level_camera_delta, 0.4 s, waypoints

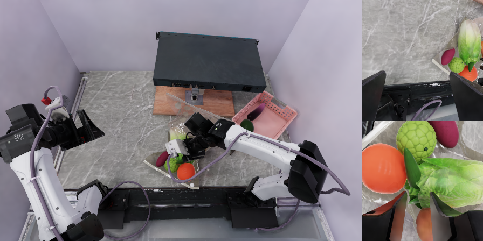R 45 744 281, -53 84 -11, -36 -11 93, 32. L -301 595 291, 26 72 64, 89 -43 12, 88. Camera 855, 2 86 52, 100 -2 0

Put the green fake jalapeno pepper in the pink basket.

R488485495503486509501 L500500500500500500501
